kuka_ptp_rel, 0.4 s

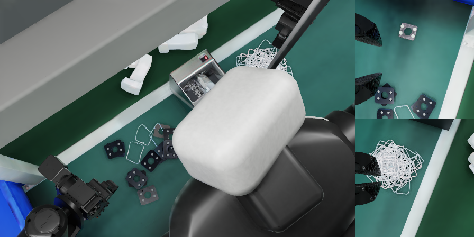R joints -77 -84 89 -113 -110 72 -26, 284 -395 123, 0 0 -100, 37 -93 0, 11. L joints -75 86 -114 -140 140 9 65, 202 264 87, -1 -1 -100, 27 -96 0, 51. Camera 73 110 1128, 19 -13 -97, -57 -82 0

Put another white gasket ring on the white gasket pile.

R: PTP_REL {A1 -1.82, A2 2.31, A3 -0.11, A4 -2.16, A5 -18.77, A6 -2.71, A7 -17.05}
R: GRIP(10.7)
L: GRIP(51.3)
